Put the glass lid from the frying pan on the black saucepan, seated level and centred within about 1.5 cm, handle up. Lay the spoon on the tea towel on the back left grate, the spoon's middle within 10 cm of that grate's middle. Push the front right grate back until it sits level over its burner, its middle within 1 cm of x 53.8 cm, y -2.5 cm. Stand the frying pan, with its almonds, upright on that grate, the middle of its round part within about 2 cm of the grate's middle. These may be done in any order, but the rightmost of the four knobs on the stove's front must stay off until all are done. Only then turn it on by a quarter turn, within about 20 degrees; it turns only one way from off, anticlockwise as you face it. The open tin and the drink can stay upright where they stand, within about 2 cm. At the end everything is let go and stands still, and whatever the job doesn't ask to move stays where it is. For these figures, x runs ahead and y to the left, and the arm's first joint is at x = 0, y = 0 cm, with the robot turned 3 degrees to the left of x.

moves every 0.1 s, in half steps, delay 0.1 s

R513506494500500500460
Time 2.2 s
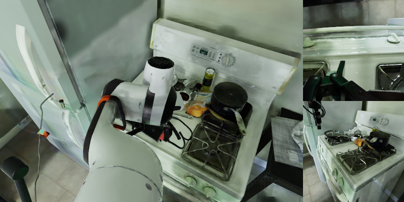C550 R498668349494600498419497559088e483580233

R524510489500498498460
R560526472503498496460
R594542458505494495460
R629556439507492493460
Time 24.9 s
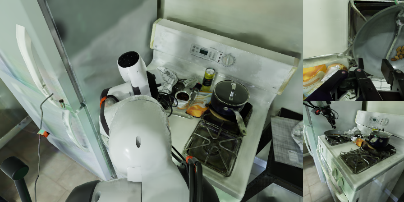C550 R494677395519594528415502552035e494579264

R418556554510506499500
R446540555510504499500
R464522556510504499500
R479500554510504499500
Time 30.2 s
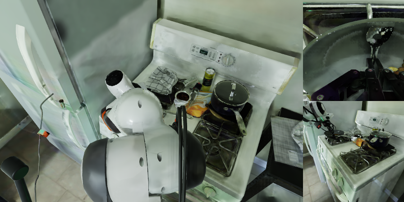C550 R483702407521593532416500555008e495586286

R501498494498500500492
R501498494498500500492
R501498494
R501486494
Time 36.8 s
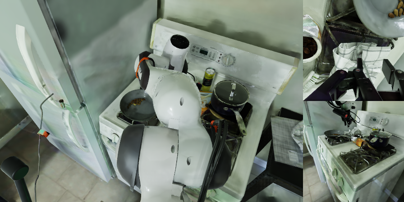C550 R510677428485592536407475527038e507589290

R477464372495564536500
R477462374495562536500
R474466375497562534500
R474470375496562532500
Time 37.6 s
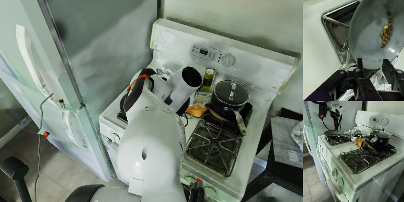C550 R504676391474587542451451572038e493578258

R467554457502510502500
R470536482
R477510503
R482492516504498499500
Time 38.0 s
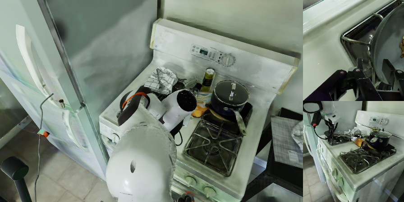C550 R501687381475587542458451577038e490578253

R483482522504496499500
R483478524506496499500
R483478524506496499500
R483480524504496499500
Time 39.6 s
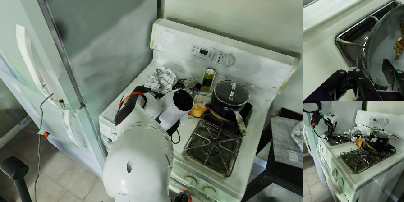C550 R499685383475586544457449575038e490578253

hold
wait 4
R497510504
R495522509
R489540519
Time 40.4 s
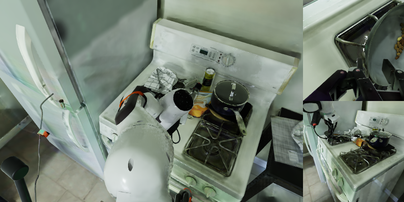C550 R499686383475586544457449575038e490578254

R482554526
R478560531
R475562535
R478552531
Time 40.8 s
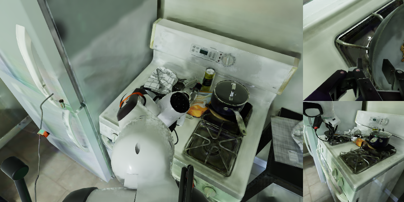C550 R498693386476587544458450576038e493578260

R480542528
R485524520
R488510513
R489502507
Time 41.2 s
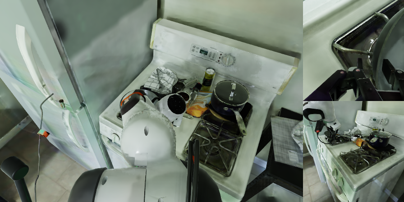C550 R497699389476587543458450576038e495580267

R490498503
R490498501
R490498501
R492498499502496498462
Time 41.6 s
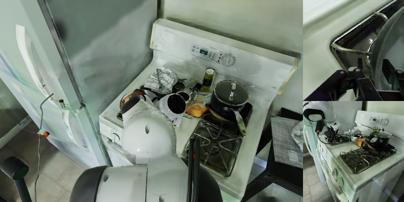C550 R496699390475587543458450576038e496580268

R494500499500498498462
R498500498500498500465
R500500498500500500475
R503500496500500500484
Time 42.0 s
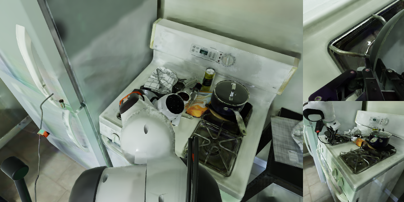C550 R495699390475586544457450575011e495580268

R502500498500500500494
R502498498500500500495
R502498498500500500495
R502488498
R502480498
R507458493500504500495
R510438489500506500495
R520432472500516500495
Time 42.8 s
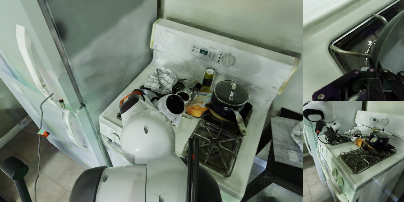C550 R495699390475586544457450575005e495580268

R528432455500524500495
R542442431500536500495
R554454410498546498495
R572462399500550498495
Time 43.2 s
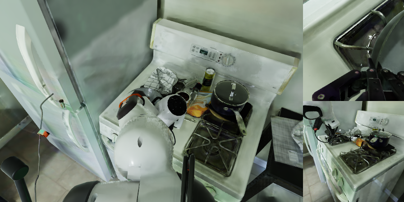C550 R499694385479586546466450580005e493579260

R587466397501552496495
R603468397503546496495
R612466402505542495495
R623466408505536495495
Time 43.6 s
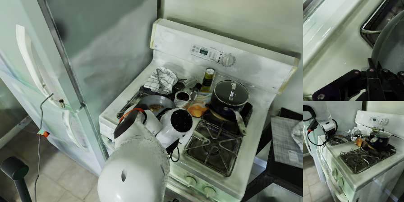C550 R511694371489588547485452586005e488578249

R627466412506530497495
R630468417506524497495
R632470421504516497495
R631470423504510497495
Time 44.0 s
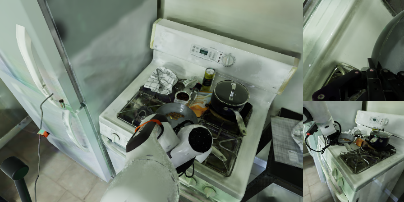C550 R530694358497587549498451587005e485579241

R633472425503508496495
R626474434503506496495
R621476444
R609478458
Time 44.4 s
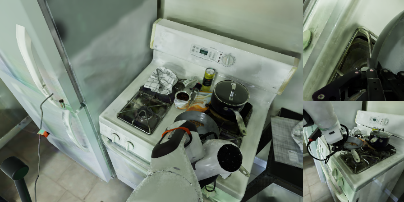C550 R550695346501587549503451587005e486579239

R603482471502500498495
R595486485
R588488494
R570488501
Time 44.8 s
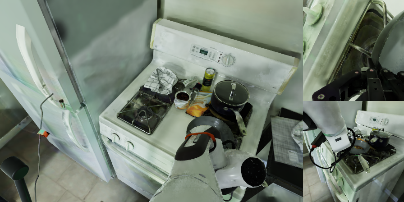C550 R563695339502587550504450587005e490578240

R556486505
R537482509
R525476509
R517474508
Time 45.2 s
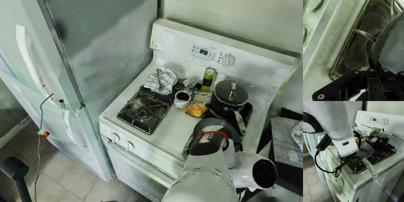C550 R569697338502587549504451587005e494578244

R515472508
R513472506
R513472506
R514474504
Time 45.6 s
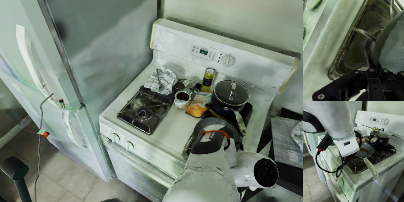C550 R570697339501587549503451587005e494578245

R508480501
R502488500
R496494499
R492498499
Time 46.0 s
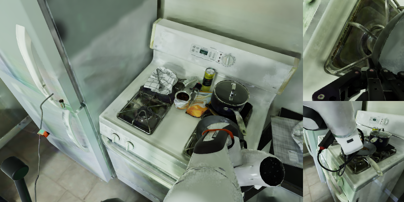C550 R572694339501586550502450586005e494578245

R494500499
R494502499
R496502497
R497502496
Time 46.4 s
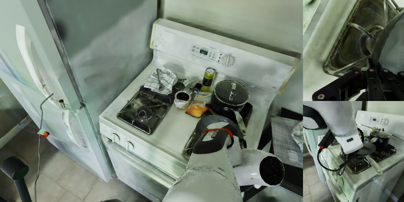C550 R572694340501586550502450586005e494578244

R499502496
hold
hold
hold
hold
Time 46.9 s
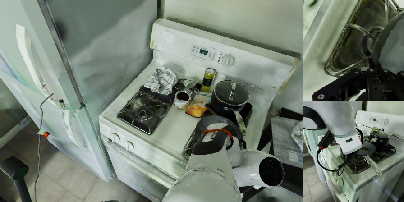C550 R571694339501587550502450586005e493578244

hold
R500510500
R500520500
R500528500
R502534502500498498495
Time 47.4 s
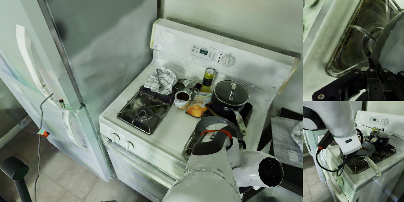C550 R571695339501587550503450587005e494578244

R505536505
R507536509
R509528509
R509520509
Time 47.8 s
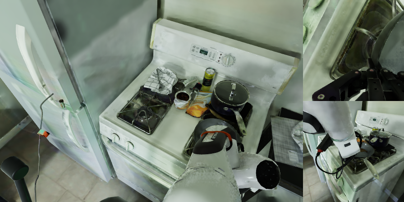C550 R570698338501587549503451587005e495578245

R509514509
R509512509
R509512509
R509512509
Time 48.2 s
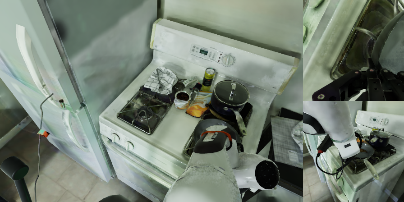C550 R570698338501587549503451587005e495578246

R509512507
R507510507
R505510505
R502508502
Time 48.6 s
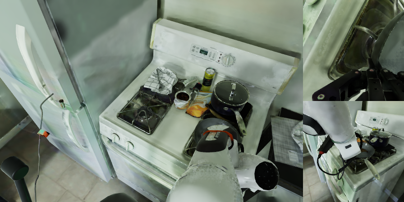C550 R571699339502586551502449586005e497578247

R500508498
R499508496
R497508496
R497508496
R497508496
R497508496
R497508496
R497508496
R497508496
R497508496
R497508496498500500527
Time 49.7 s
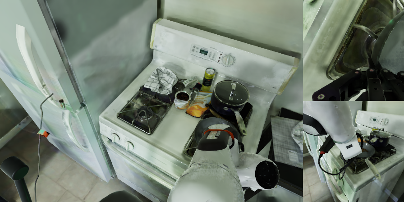C550 R572699340502586551501449586005e497578247

R497508496498500500527
R497496490498500500526
R498478486500500500516
R498440467500498498507
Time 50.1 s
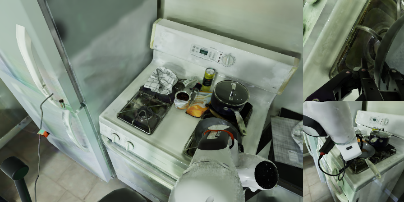C550 R571701339501587550502450587029e497578248

R497408449
R491404434494486497490
R482410425491476495490
R475442418482460487492
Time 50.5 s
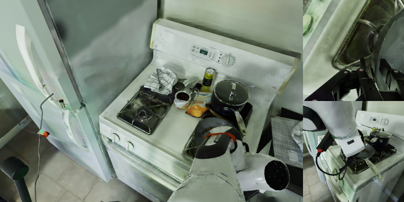C550 R573693334501588548496452588026e493578243

R473472416474448482500
R473492414470436480500
R478500412467430477500
R482502411467428477500
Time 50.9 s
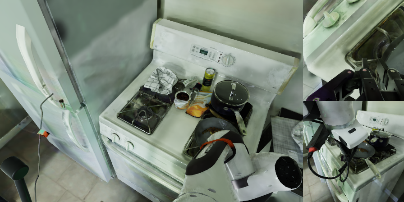C550 R571690324497593537468464588022e486579237

R486500411465428475500
R486502411467428475500
R486504411467430475500
R489530420471440478500
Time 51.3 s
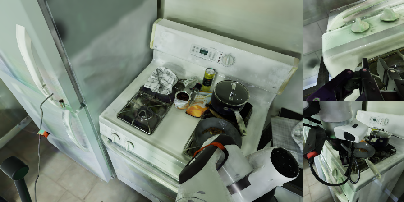C550 R570692314497598520434484573022e484579236

R491552430474450480500
R495584449482466485500
R504610468487480488500
R509614481491490493500
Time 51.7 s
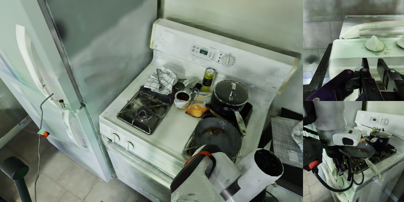C550 R567702306501600509417496556022e485579237

R513612490493494495500
R515582494494496497500
R514558498
R512526502
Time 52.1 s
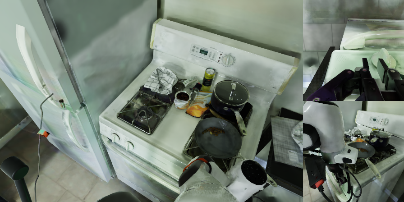C550 R568718304502600506415499553022e495578246

R512504504
R509492505
R509486505
R509486505
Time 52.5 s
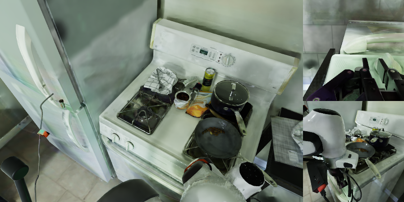C550 R568722304502600505415499553022e499578250

R508486503
R504490501
R500492498
R498494498
